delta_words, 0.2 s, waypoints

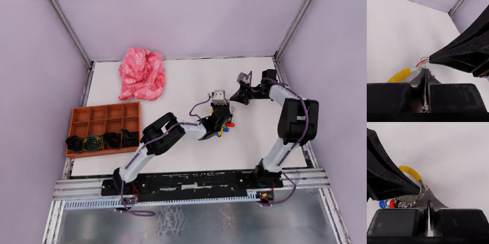R 242 846 580, -87 42 27, 29 -1 96, 2. L 219 862 557, 37 16 92, 86 -44 -26, 2. Camera 947, 0 89 47, 100 0 0

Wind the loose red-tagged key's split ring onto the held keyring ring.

R right 3 down 3 near 2 tipnear 2 tipright 1 close 2 L up 4 away 3 tipaway 1 ccw 1 tipleft 3 close 2
